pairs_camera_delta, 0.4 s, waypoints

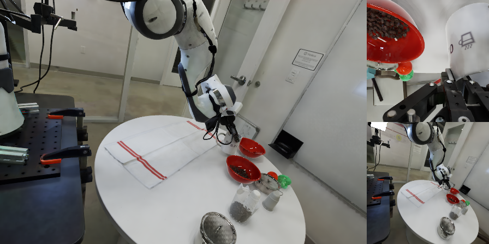R 262 85 884, 47 79 40, -4 -43 90, 10. Camera 494, 28 -86 -42

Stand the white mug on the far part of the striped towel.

position x=-6 y=-13 z=-4 rotation rx=+1.2 ry=-0.5 rz=+0.4 grip=-9
